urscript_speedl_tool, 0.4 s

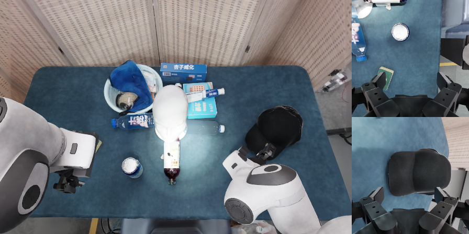R 312 726 169, 50 66 56, 48 -75 45, 85. L -249 560 97, 0 100 -1, -4 -1 -100, 85. Camera 857, 1 92 40, 100 -1 0

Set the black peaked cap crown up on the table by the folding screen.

speedl(in_tool([0.000, 0.000, 0.003, 0.00, 0.00, 0.00]), a=5) # right
rq_move(0) # right
speedl(in_tool([0.000, 0.000, 0.000, 0.00, 0.00, 0.00]), a=5) # left
rq_move(0) # left
